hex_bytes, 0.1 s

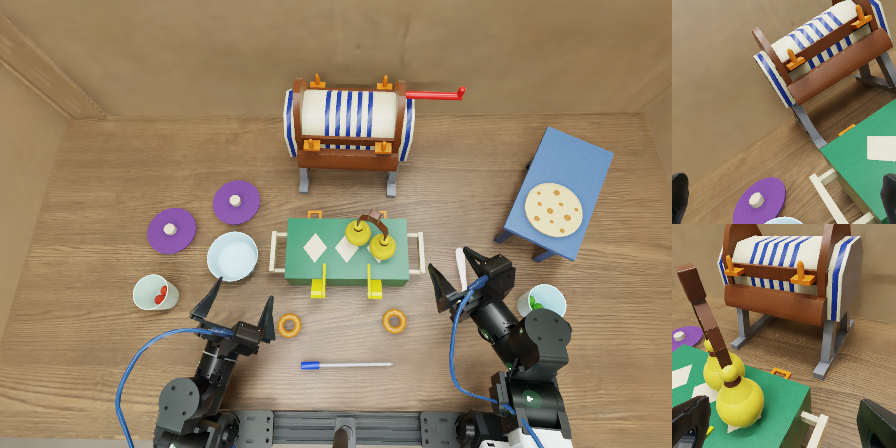R 179 630 147, -44 24 86, 90 10 43, 70. L -183 648 98, 29 5 96, 83 49 -27, 93. Camera 869, -3 94 33, 100 3 0

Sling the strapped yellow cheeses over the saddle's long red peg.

8707D78658C579E79B55C8838728427988528C7000
